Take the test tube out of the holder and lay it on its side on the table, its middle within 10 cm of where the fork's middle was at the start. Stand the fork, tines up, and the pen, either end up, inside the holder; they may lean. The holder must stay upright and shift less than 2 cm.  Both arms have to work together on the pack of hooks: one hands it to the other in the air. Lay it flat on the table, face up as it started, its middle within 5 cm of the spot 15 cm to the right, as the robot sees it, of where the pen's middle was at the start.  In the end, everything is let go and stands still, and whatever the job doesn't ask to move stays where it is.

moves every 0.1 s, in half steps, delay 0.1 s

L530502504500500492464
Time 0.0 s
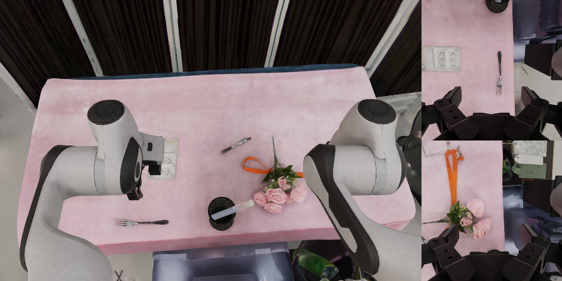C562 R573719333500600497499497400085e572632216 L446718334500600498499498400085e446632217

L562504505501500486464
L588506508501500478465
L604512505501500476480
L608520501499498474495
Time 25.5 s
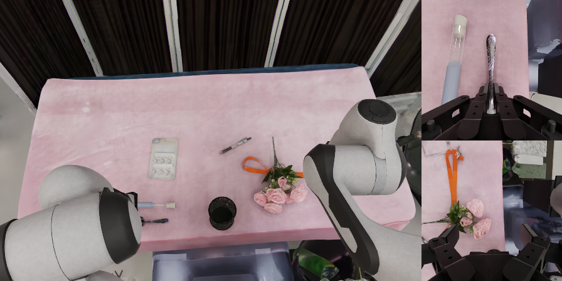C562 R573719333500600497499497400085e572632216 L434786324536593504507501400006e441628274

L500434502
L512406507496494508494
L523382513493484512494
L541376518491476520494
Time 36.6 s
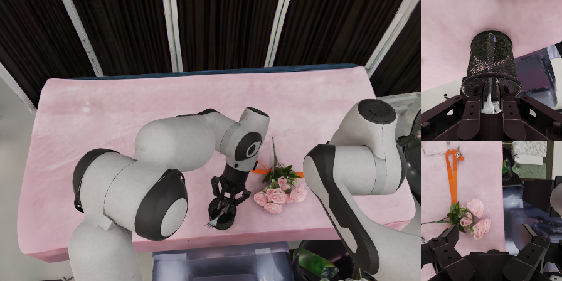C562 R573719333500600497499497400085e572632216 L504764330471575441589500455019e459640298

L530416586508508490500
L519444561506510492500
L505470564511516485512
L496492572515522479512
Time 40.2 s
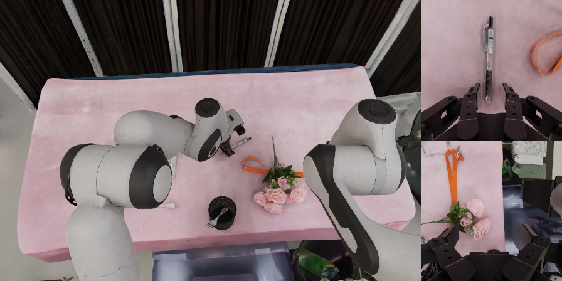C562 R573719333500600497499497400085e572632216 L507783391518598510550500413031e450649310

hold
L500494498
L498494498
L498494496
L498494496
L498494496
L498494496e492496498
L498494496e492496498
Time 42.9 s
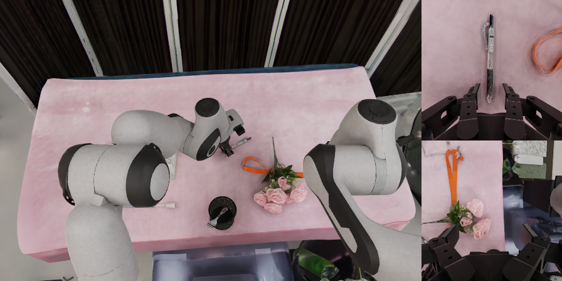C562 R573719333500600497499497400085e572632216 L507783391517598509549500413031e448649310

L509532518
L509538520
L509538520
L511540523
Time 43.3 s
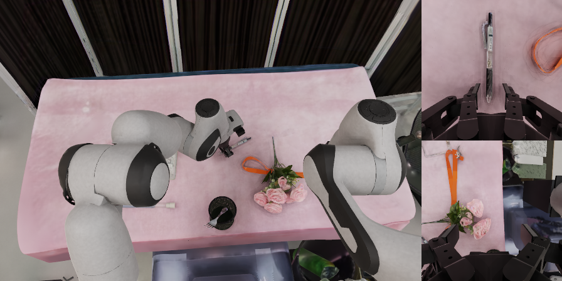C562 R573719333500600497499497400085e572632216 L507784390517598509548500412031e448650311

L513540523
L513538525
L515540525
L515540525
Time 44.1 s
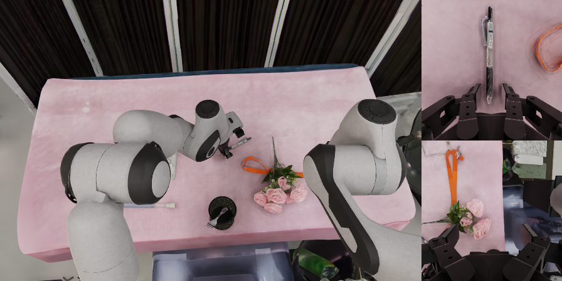C562 R573719333500600497499497400085e572632216 L506787390516598508547500412031e448651312

hold
hold
hold
L500502500500500500469
L500502500500500500469
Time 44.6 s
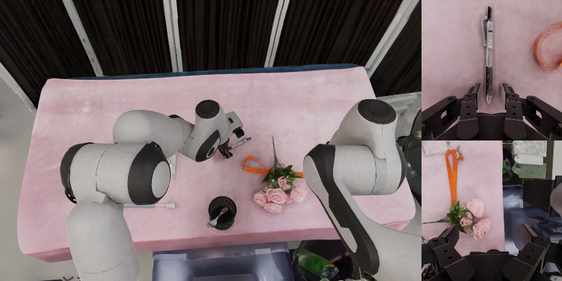C562 R573719333500600497499497400085e572632216 L506786390516598508547500412031e449651312

L500502502500500500469
L502504500500500500484
L502504500500500500492
L502504500500500500492
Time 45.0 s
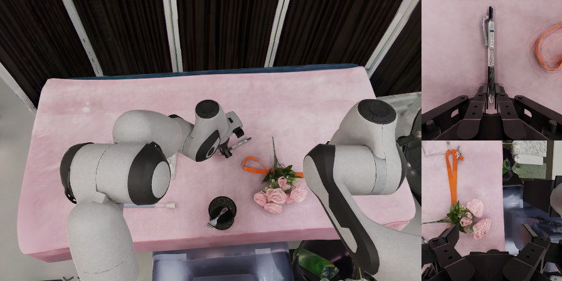C562 R573719333500600497499497400085e572632216 L506786390516598508547500412008e449651312

L502504500500500500492
hold
hold
hold
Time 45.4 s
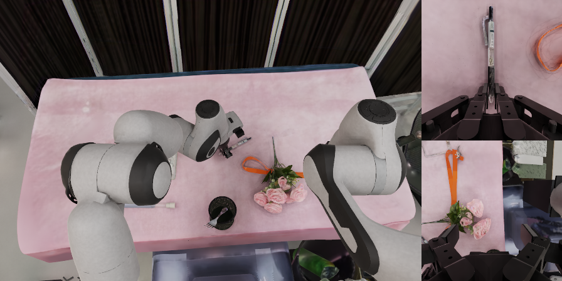C562 R573719333500600497499497400085e572632216 L506786390515598508548500412008e449650312

hold
L502468498
L502434498
L499400488492498508492
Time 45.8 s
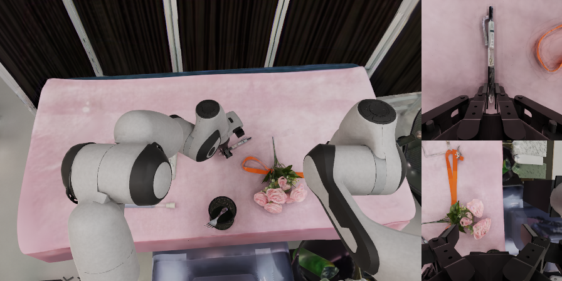C562 R573719333500600497499497400085e572632216 L506786390516598508548500412008e449650311

L493372476485496515492
L488358463477492527492
L486354457472488533492
L486360453470482537492
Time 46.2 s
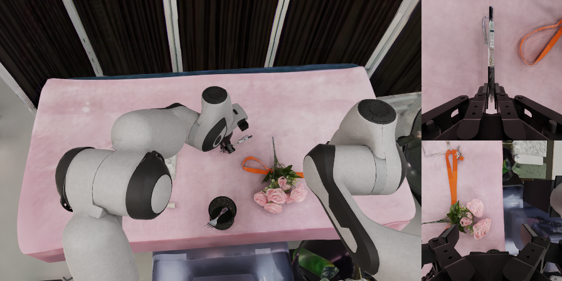C562 R573719333500600497499497400085e572632216 L506771386507600499550496414008e451643303

L490368453468480536492
L494376456468480536492
L494380458468480536492
L494384460468478536492
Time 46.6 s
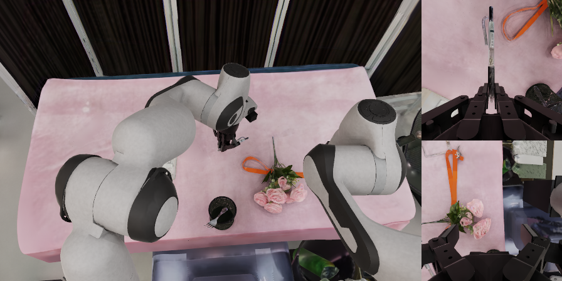C562 R573719333500600497499497400085e572632216 L504752376488598482558492419008e455637295

L492388460466478536492
L490404451466478536492
L491422445466478536492
L491454435468478534492
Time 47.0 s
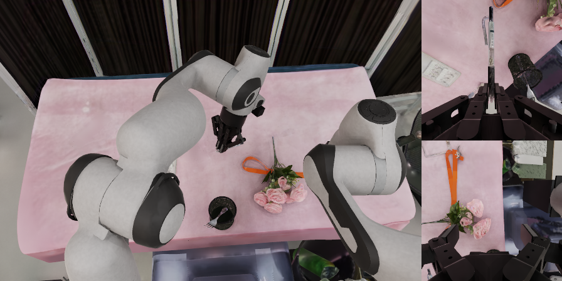C562 R573719333500600497499497400085e572632216 L502734366472589464566491425008e458637295

L490480429468478534492
L491496445475482529492
L489504441477482527492
L487502437477482527492e517518521
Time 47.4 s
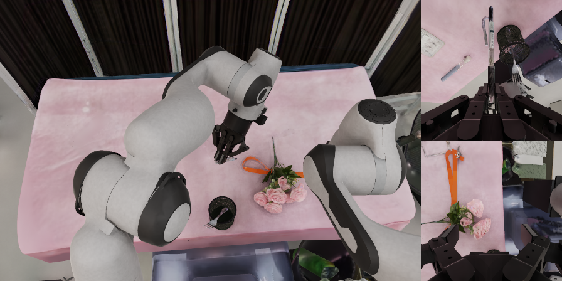C562 R573719333500600497499497400085e572632216 L500729353461577449573491432008e461639296

L487500441479482527492
L485500433479484529492
L485500431479484529492
L485502433481486527492
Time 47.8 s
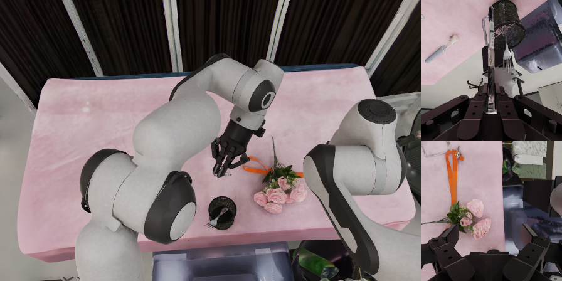C562 R573719333500600497499497400085e572632216 L499729342457565437578492438008e463640297

L486502457487488521492
L486504465489490519492
L487502471489490517492
L489500471489490517492
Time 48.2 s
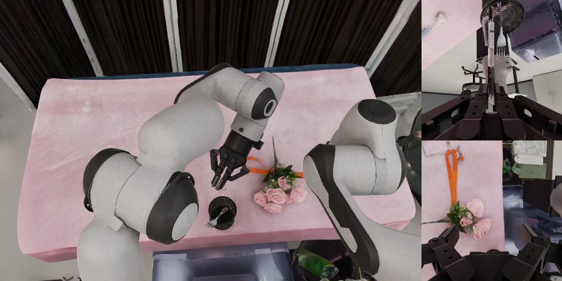C562 R573719333500600497499497400085e572632216 L498729333454555430581494442008e464640297

L491502476491490516492
L491502480493492514492
L493502484493492514492
L493502486495494512492
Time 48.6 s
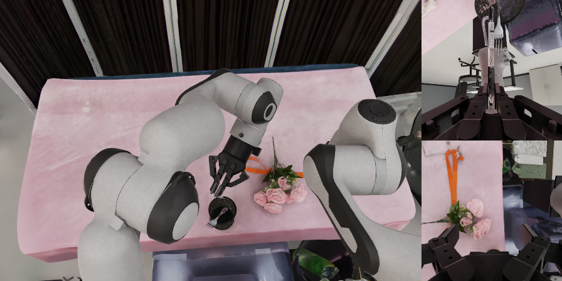C562 R573719333500600497499497400085e572632216 L497729329453549427583496444008e464641298

L493502488495494512492
L493502488495494512492
L494500492495494512492
L494500498497494510492
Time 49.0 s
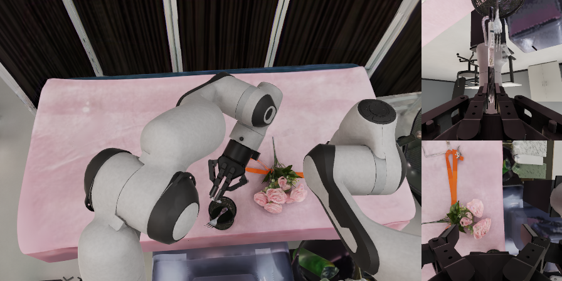C562 R573719333500600497499497400085e572632216 L497729326453546425584497445008e464641298

L496502504500496508492
L496502508500496506492
L496502508500496506492
L496502508500496506492
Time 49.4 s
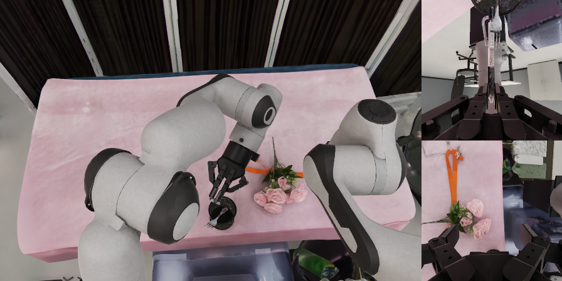C562 R573719333500600497499497400085e572632216 L496729325452544424584497446008e464641298

L498502508
L500502508
L500500508
L502498508
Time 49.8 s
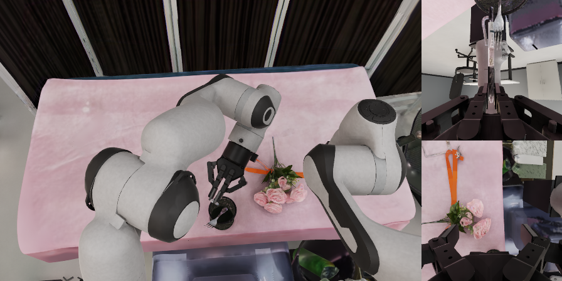C562 R573719333500600497499497400085e572632216 L496729325452543423585499447008e464641298

L500498508
L500498506
hold
hold
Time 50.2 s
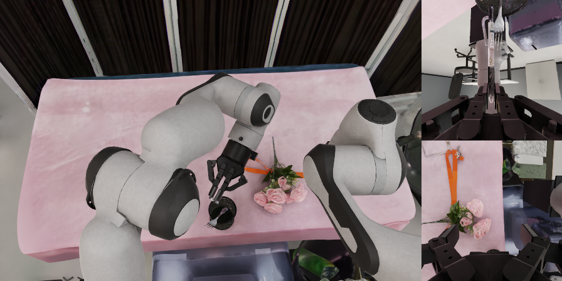C562 R573719333500600497499497400085e572632216 L496729326453543423585499448008e464642299

hold
hold
L500522498
L498542500
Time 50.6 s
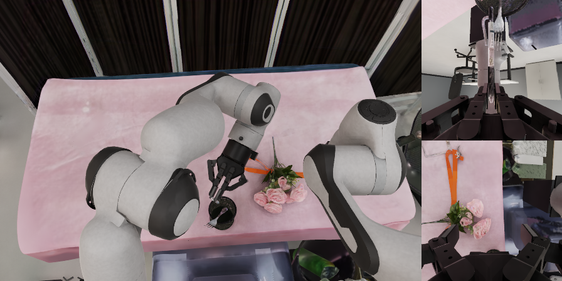C562 R573719333500600497499497400085e572632216 L496729326453543423585499448008e464642300

L498562502
L498578502
L494584502
L492584502
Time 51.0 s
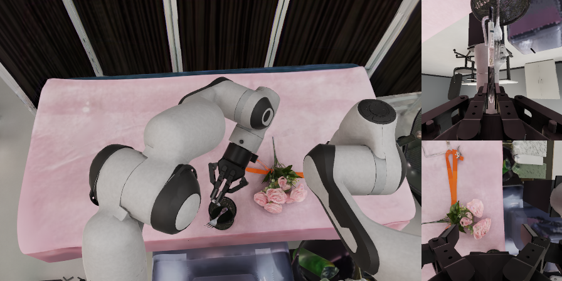C562 R573719333500600497499497400085e572632216 L497735326454542422585498448008e465645303

L492582502
L490576501506504500492
L490558501506504500492
L488550501506504500492
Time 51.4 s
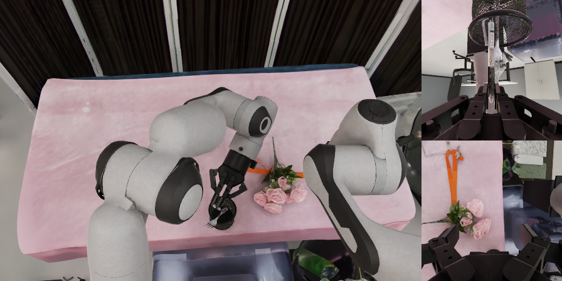C562 R573719333500600497499497400085e572632216 L498746326454542422586497448008e465649307

L488542503506504502492
L488540503506504502492
L488538503506504502492
L490530503506502500492
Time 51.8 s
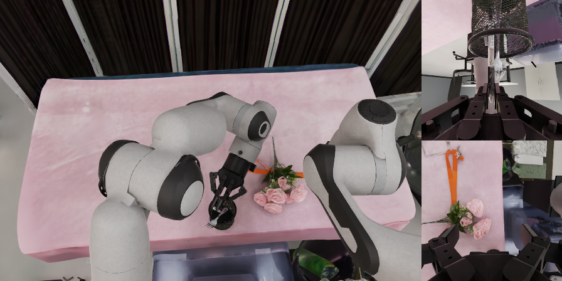C562 R573719333500600497499497400085e572632216 L498751326454542422585497448008e466651309

L490530503506502500492
L488528503506504500492
L488530503506504502492
L488532503506504502492
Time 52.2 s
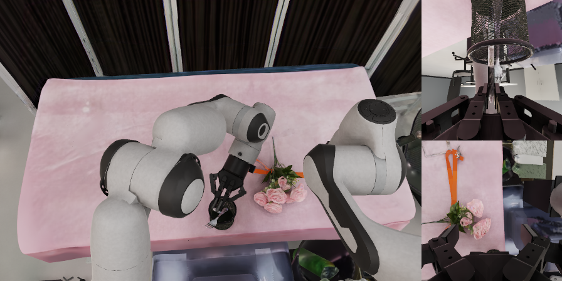C562 R573719333500600497499497400085e572632216 L498754326454542421586497448008e466652310

L488528501506504502492
L490524503506504502492
L490518503506504502492
L490514503506504500492
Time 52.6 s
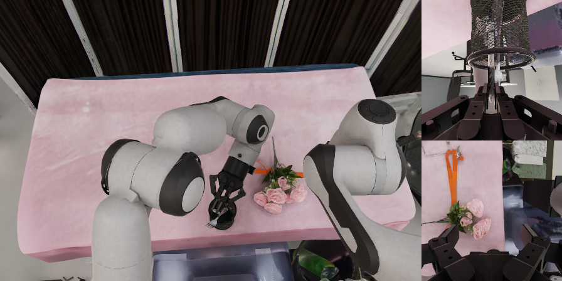C562 R573719333500600497499497400085e572632216 L498756325454541421586497449008e466653311

L490512505506504500492
L490512505506504500492
L490510503506504500492
L492506500
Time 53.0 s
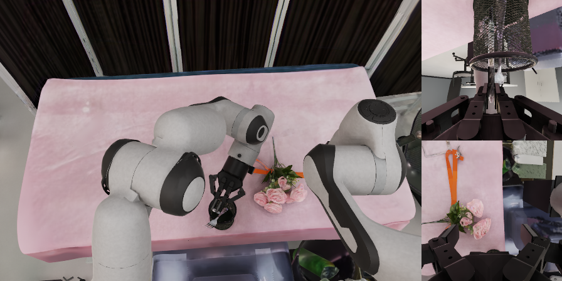C562 R573719333500600497499497400085e572632216 L497757326454542422586498448008e466654311

L494500496
L494496496
L494496498
L494496498
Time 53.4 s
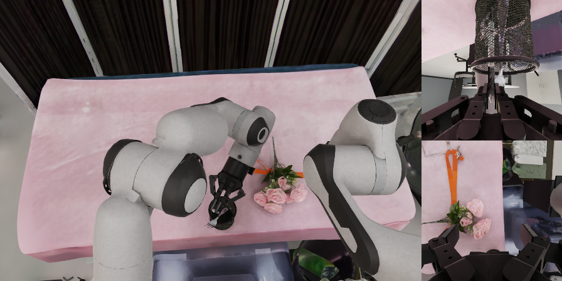C562 R573719333500600497499497400085e572632216 L497758326453543423585500447008e467653311

L494496500
L496498500
hold
hold
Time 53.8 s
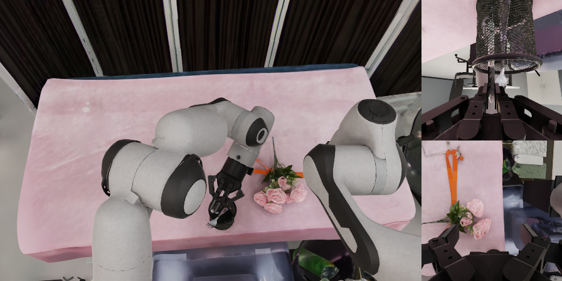C562 R573719333500600497499497400085e572632216 L496758326453544423585499447008e467652310

hold
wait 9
L504498500500500500514
L504498500500500500510
L504498500500500500510
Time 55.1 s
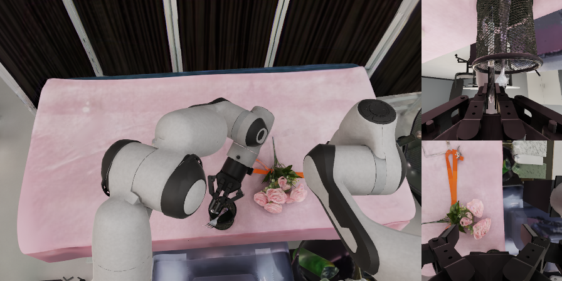C562 R573719333500600497499497400085e572632216 L496758326453544423585499447012e467652310

hold
hold
hold
hold
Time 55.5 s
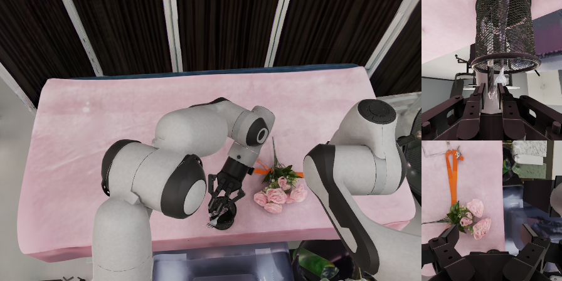C562 R573719333500600497499497400085e572632216 L496758326453544424585499447018e467652310

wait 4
L509490516
L520480533
L535456558
L548440579
L531452592506496498540
L511470599512492497540
